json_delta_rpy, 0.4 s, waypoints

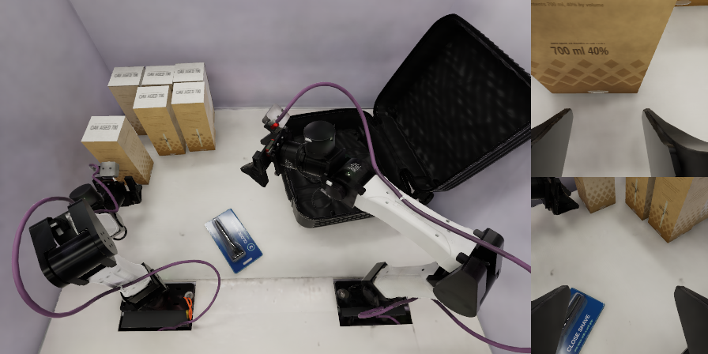R 284 24 319, 48 85 -22, 87 -49 0, 94. L 340 454 62, 93 1 -36, 2 -100 2, 62. Camera -108 10 852, 52 -2 -85, -1 -100 1

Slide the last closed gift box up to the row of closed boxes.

{"right": {"grip": 1.00}, "left": {"position": {"x": 5.3, "y": 7.0, "z": 0.0}, "rotation": {"roll": 0.0, "pitch": -0.1, "yaw": -0.3}, "grip": 0.66}}
